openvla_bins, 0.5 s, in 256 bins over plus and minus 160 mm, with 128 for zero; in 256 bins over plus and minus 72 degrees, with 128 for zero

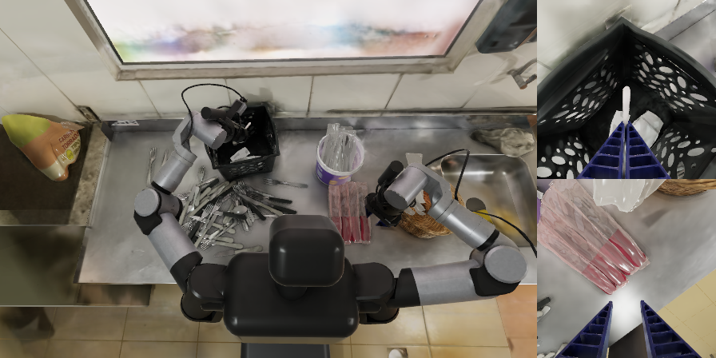R 358 140 1060, 1 39 92, 70 65 -29, 35. L -97 -182 1177, 36 -16 92, 82 52 -23, 5. Camera 1219, -2 -39 -92

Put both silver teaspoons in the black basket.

128 128 128 128 128 128 87 129 138 157 120 123 131 0
